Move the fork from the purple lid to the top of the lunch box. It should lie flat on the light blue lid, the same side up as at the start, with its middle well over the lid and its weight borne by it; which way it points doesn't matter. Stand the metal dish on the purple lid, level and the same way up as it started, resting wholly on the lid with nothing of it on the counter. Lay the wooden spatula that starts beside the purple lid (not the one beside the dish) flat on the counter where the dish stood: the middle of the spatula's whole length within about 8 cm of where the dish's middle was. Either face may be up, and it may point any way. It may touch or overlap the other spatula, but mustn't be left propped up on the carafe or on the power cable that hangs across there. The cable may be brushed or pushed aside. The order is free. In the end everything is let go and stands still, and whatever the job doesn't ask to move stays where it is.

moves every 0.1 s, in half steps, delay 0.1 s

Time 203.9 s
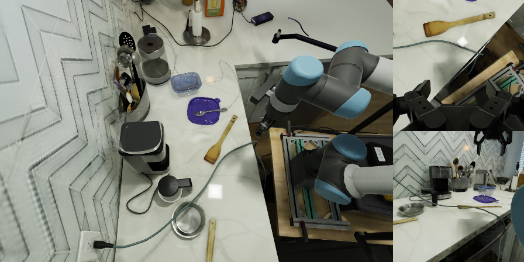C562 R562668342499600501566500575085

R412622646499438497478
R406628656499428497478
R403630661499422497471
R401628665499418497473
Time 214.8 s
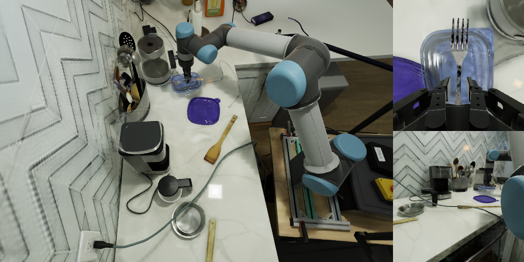C562 R492717440501600500479500598026

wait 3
R500484500
R500468500
R505442475
R510422453
R519428401
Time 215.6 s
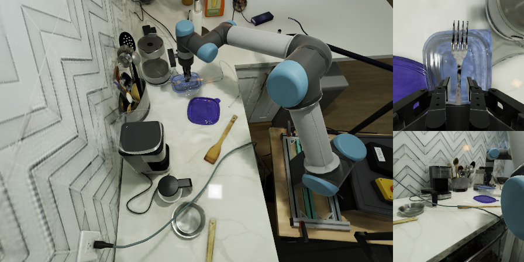C562 R492712438500600501479499598026

R528440355
R536464316
R541482294502500501500
R544496282506502501500
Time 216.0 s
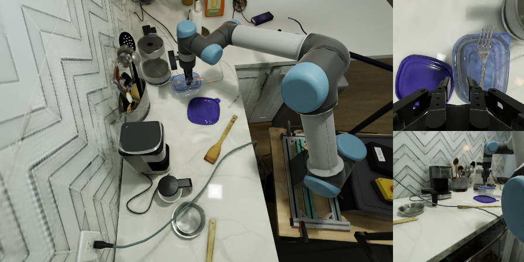C562 R494706424500600501479499598026

R545504275511502501500
R541508274514502503500
R541510271517502503500
R538508272519502504500
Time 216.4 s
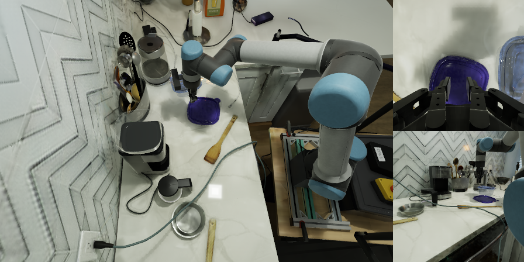C562 R499705394499600505480495598026

R538506272520502504500
R535502272523502504500
R533500271525502505500
R531498272525504505500
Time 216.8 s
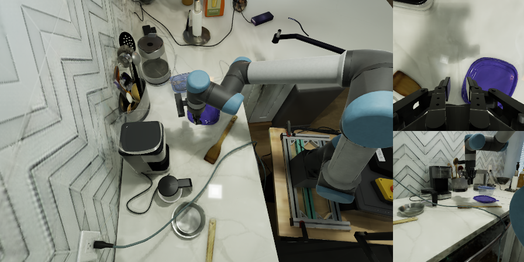C562 R503706369498599513481487597026

R529496271525504505500
R529496271525504505500
R528494273527504506500
R525496271527502506500
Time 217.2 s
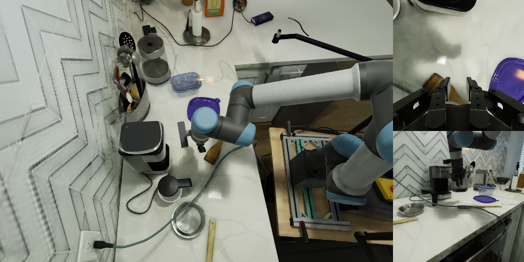C562 R506705338496597525483475595026

R522498272527502506500
R516504271526502503500
R509510269526502503500
R499516271526502503500
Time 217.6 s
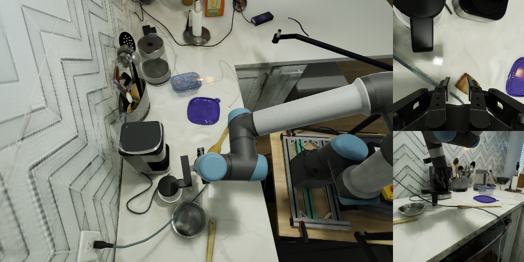C562 R508704311494593535484464592026

R492522271523502504500
R483530271521502503500
R476536272521502503500
R468544274520502502500
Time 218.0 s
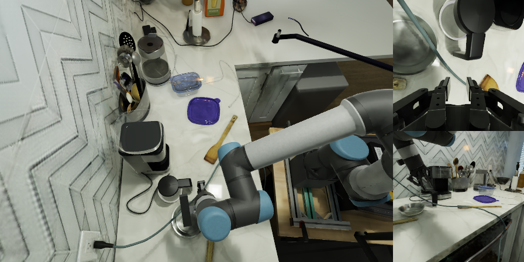C562 R507706283493589544486455588026

R463552275518502501500
R462562298513502501500
R463572319509502500500
R470578373
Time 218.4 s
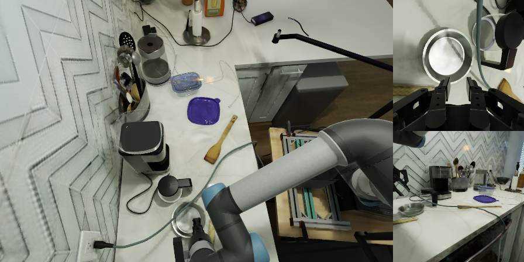C562 R502711257492586550487449585026

R478582421
R485574462
R490564490
R495548502
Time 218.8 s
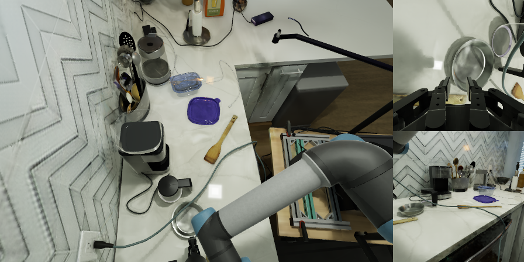C562 R500719248492586551488449585026

R497534505
R500524504
R500518504
R500516504
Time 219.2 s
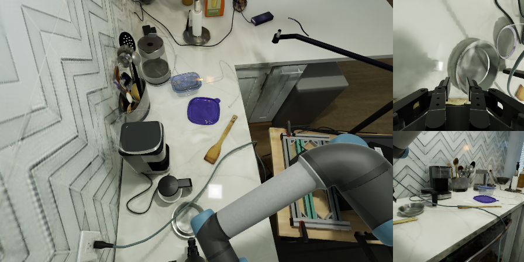C562 R499722248492586551488449585026

R500514504
R500510504
R501506503
hold
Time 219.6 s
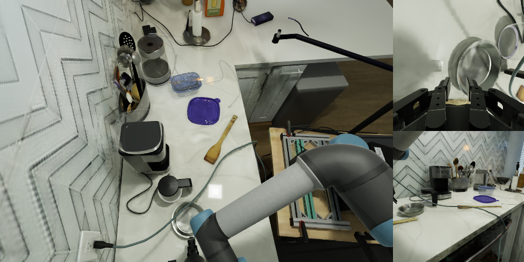C562 R499723248492586551488448585026

hold
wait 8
R499508506
R497520514
R496536523
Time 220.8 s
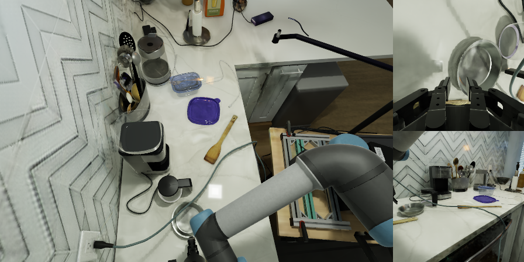C562 R499724249493586551488448585026

R494550531
R493552533
R494552531
R497544526
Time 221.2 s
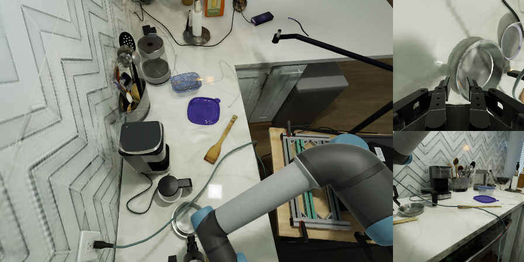C562 R499729252492586551488448585026

R497538521
R498528515
R499520511
R499514506
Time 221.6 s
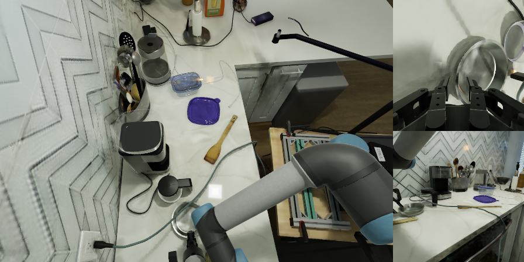C562 R498732254492586551488448585026

R500512504
R501508503
R499506502
hold
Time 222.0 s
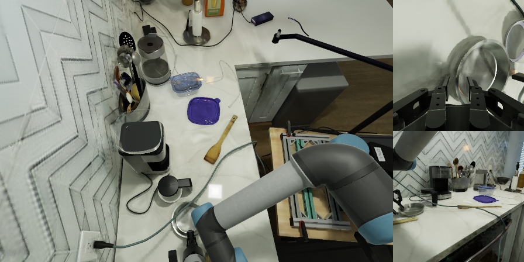C562 R498733255492586551488448585026

hold
hold
hold
R499496497
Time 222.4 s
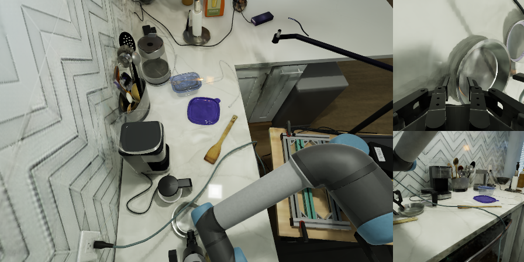C562 R498734255493586551488448585026

R499496497
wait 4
R501498498500500500474
R501498498500500500474
R500498500500500500474
hold
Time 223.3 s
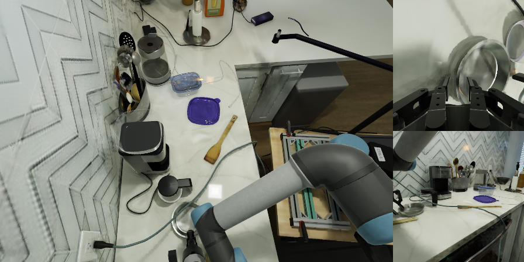C562 R498734255493586551488448585014

R500498500500500500486
R500498500500500500494
R504488497500500500494
R505476496500500500494
R526462473
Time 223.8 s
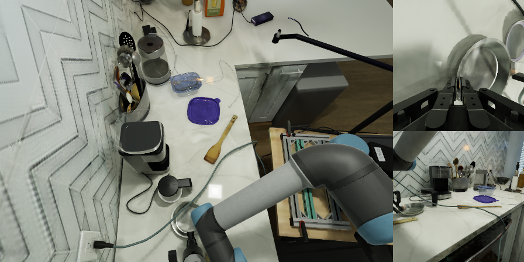C562 R498733255493585551488448585007

R547450453
R561428440
R567412434
R553404447
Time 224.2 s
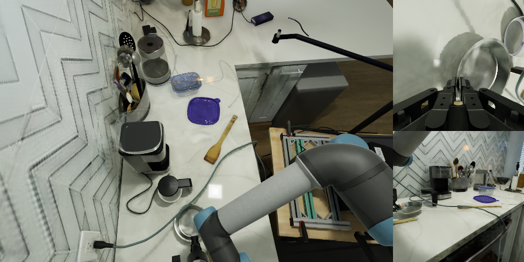C562 R504727249493585552487448584007

R538404461
R523416476
R514430487
R507450492
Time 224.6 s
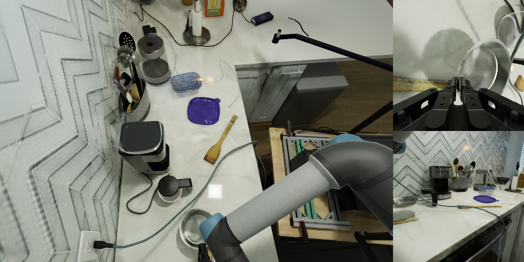C562 R508716245493585552487448584007

R505468496
R501480498
R501488498
R500494500
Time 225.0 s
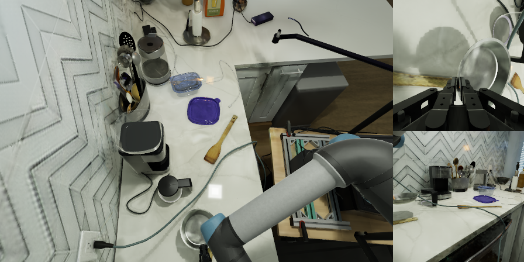C562 R509713244493585552487448584007

R498496499
R498496499
hold
hold
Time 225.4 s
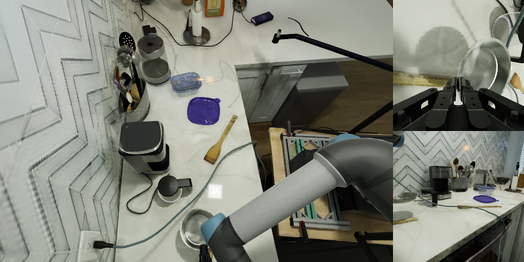C562 R509712244493585551488448585007

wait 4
R508498514
R517494528500498500494
R535484565
R553476598500494500494
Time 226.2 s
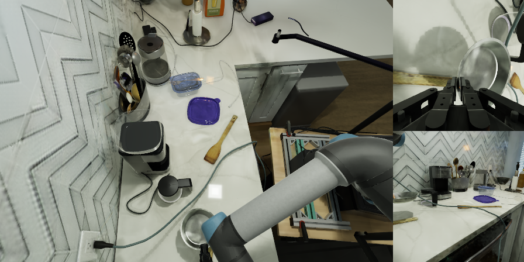C562 R510712245492586551487448585007

R569468639500492500494
R583464668500490500494
R583468693500488500494
R579474707500486500494
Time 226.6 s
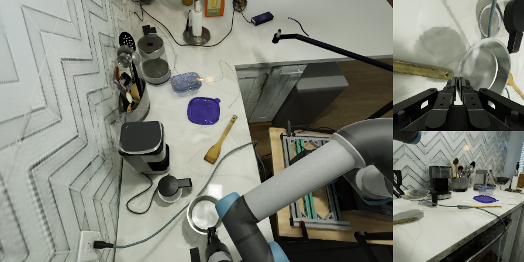C562 R518707262491586551484449584007

R566486718500484500494
R555498725500484500494
R537514729500484500494
R523526730500482500494
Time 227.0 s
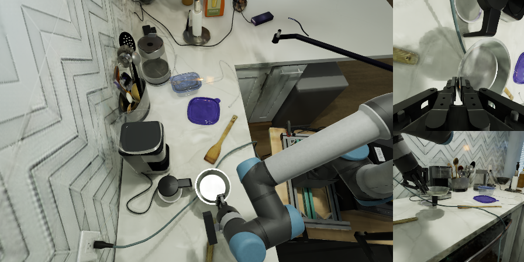C562 R525705288487586549479449583007

R506538728503482499494
R494546728503482499494
R488550727503484499494
R484552727500484500494
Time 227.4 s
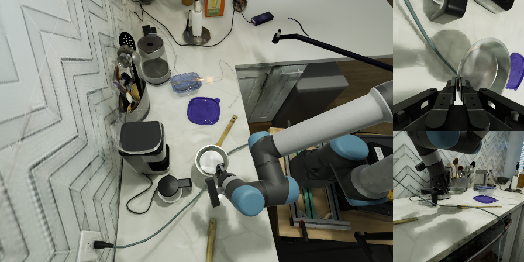C562 R525710316483586549473449581007

R483550728500486500494
R483548728500486500494
R486540730501490498494
R490534732501492498494
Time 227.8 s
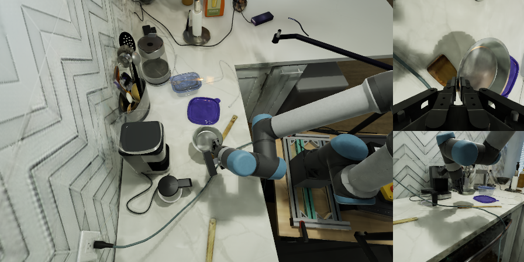C562 R522715343480586547468449580007

R493524734501494498494
R496520733
R499532719
R499544703
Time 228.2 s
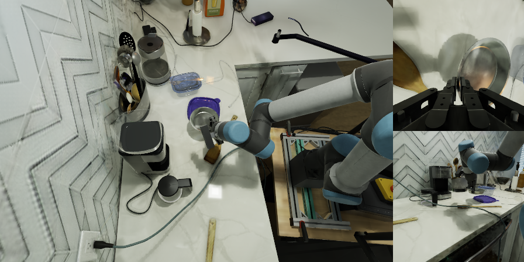C562 R521716367479586547466448579007

R501562654
R502576611
R503576568
R502572538
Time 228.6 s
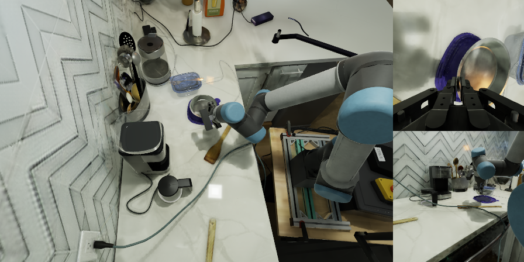C562 R520723388479586547466448579007

R503560520
R501550510
R504536505
R503526502
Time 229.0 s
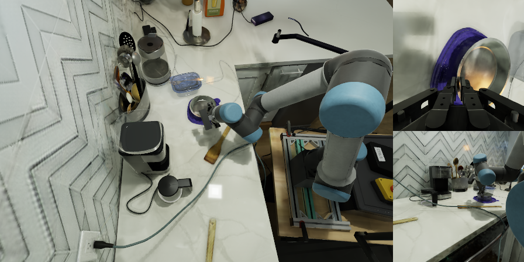C562 R520729391479585547466448578007

R504518500
R504514500
R504512500
R504510500
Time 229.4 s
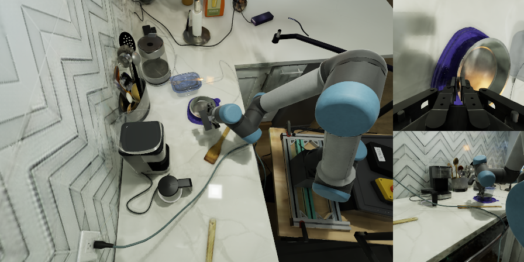C562 R520730391479585547466448578007

R504510500
R504508500
R503504499
hold
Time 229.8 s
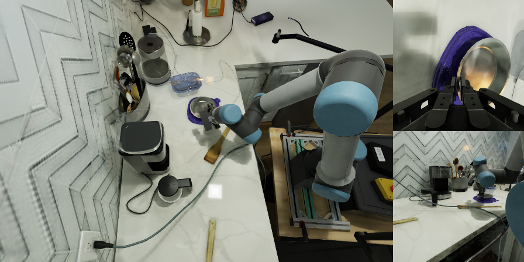C562 R520732391479586547466449579007

hold
hold
hold
R500498500500500500514
R500498500500500500513
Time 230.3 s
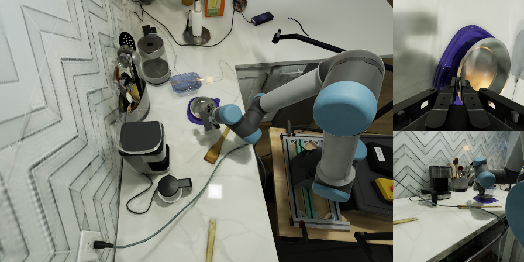C562 R521732391479586547466449579007

R500498500500500500513
R500496500500500500513
R499496502500500500505
hold
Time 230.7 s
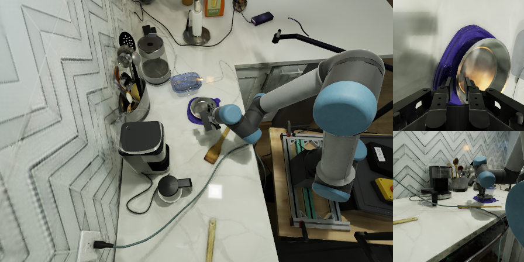C562 R521732391480586547466449579020

hold
hold
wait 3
R501486498
R502474497
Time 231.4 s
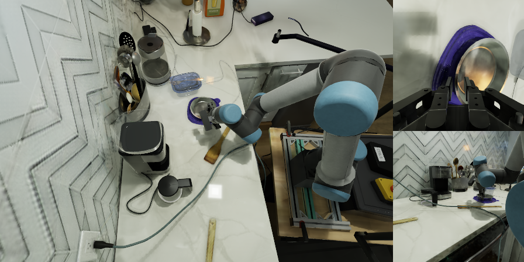C562 R521731391480586547466449579019

R507448483494490494504
R513426473488482489500
R526438448476464477514
R537458429465448469514
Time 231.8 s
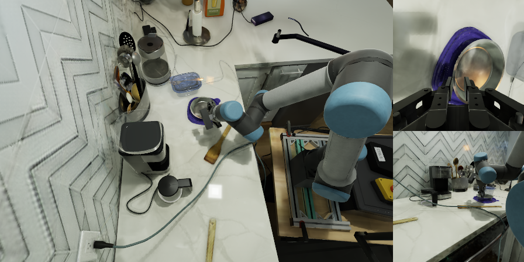C562 R521725389480588543460452578022

R549484413455434461520
R556504403449426456519
R559512398447424455513
R561514394448424457511
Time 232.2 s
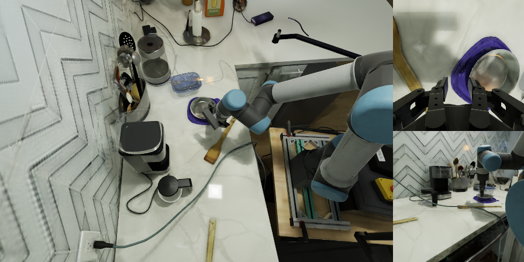C562 R527723379487597522433475570040

R555510405458440465500
R549506415467454473500
R540502433479470484500
R532500447487482490500
